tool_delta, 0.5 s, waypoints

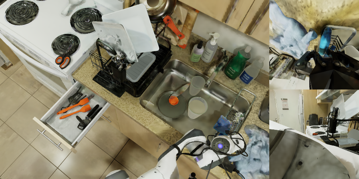R 479 1250 281, 43 88 20, -79 26 55, 44. Camera 1273, -1 90 44, 100 1 0

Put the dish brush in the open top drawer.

R494501500500498501456
